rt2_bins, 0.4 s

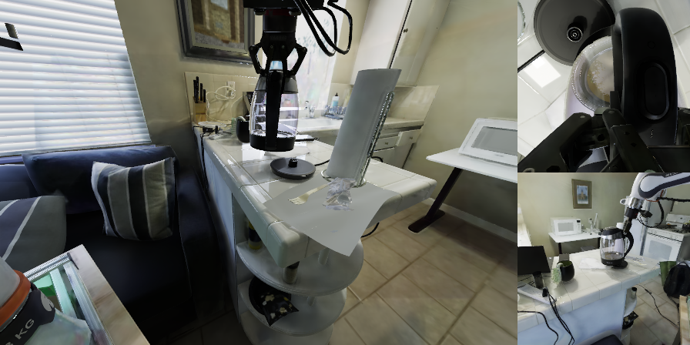R 547 -66 243, 21 14 -97, -45 89 3, 37. Camera 117 -315 227, 75 51 -43, 57 -82 3

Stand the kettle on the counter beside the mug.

0 132 164 121 128 127 118 254
